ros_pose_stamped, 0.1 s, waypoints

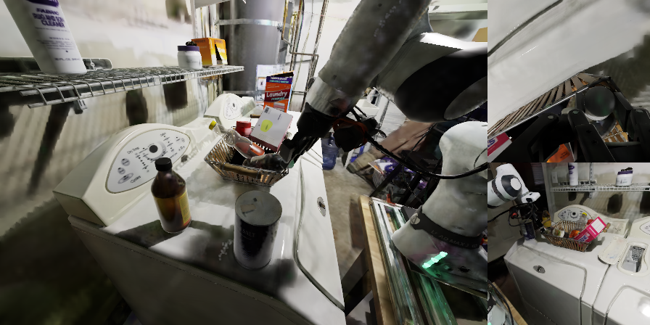R 431 114 125, 30 -15 -94, 41 91 -2, 30. Camera 380 529 356, 35 -78 -52, -90 -43 5
pose: {position: {x: 0.4306, y: 0.1144, z: 0.1252}, orientation: {x: 0.204, y: 0.964, z: -0.043, w: 0.163}}
gripper: {position: 0.0304}

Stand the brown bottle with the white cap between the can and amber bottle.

pose: {position: {x: 0.4572, y: 0.1074, z: 0.1589}, orientation: {x: 0.211, y: 0.976, z: -0.013, w: 0.046}}
gripper: {position: 0.0003}
